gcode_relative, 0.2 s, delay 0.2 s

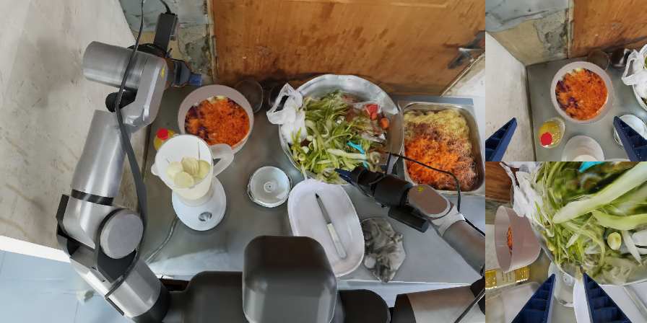R 412 -257 167, 52 58 -63, -23 -61 -76, 29. L 535 220 517, 57 -7 -82, -15 -99 -2, 101. Camera 47 52 1261, 34 0 -94, 3 -100 1

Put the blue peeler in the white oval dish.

T1 G91 G1 X24.4 Y-13.2 Z4.5 A-0.2 B1.6 C-13.9 S29.6
